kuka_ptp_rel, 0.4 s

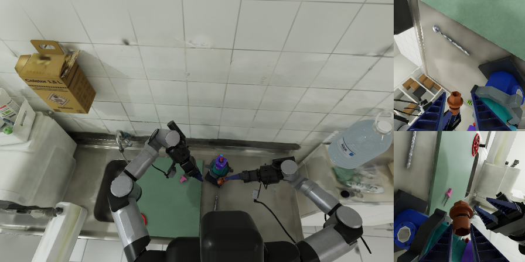R joints -46 -77 49 -100 -152 53 75, 351 -91 149, -5 92 -39, -22 37 90, 26. L joints -87 49 -64 -67 130 92 -58, 356 38 160, -45 -47 -76, 81 13 -56, 38. Camera 58 50 1170, 48 0 -88, -2 -100 -1

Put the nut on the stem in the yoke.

R: PTP_REL {A1 8.31, A2 1.77, A3 -1.78, A4 -4.57, A5 -4.32, A6 -7.24, A7 -4.37}
R: GRIP(0.0)
L: PTP_REL {A1 6.04, A2 0.14, A3 1.82, A4 1.12, A5 1.77, A6 -0.77, A7 9.28}
L: GRIP(37.5)
